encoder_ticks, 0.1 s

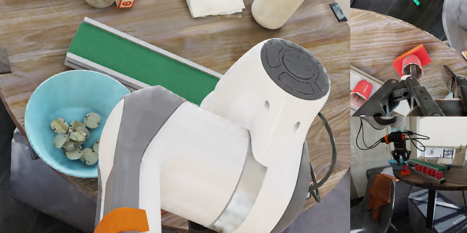R joints -1 -2 -25 -117 -1 116 -33, 493 -237 67, -1 0 -100, -16 99 0, 42. Camera 298 0 711, 40 -34 -85, -14 -94 31
2037,2021,1768,721,2041,3366,1670,42

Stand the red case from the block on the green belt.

2036,1994,1767,728,2041,3346,1667,54
